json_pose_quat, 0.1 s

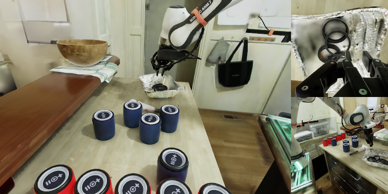R 673 -184 155, 22 -19 -96, 82 57 7, 23. Camera 372 624 440, 38 -80 -45, -89 -45 4
{"arm": {"position": [0.673, -0.184, 0.155], "rotation": [0.142, 0.462, 0.875, -0.034], "gripper": 0.023}}

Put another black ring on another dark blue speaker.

{"arm": {"position": [0.694, -0.196, 0.140], "rotation": [0.160, 0.440, 0.882, -0.043], "gripper": 0.022}}
